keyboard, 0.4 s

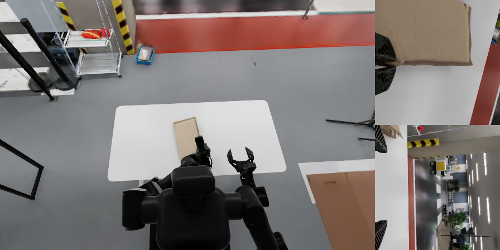R 323 1241 569, -13 6 99, 99 6 13, 95. L 110 1344 620, 0 70 71, 96 -20 20, 9. Camera 1404, 1 87 50, 100 -1 0

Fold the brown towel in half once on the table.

L> d7 f11 w1 x9
